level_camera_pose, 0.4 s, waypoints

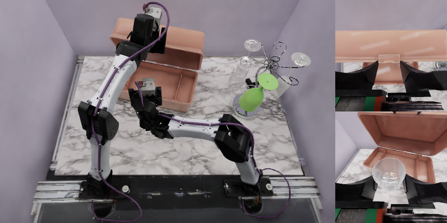R -81 743 527, -10 9 99, 99 1 10, 68. L -47 632 696, 22 43 88, 97 0 -24, 69. Camera 955, 1 87 50, 100 -2 0
R480686382490509599599501510068 L488658424522543588597500476069

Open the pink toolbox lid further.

R478686381494509599600498506028 L488655427522537590597501476028
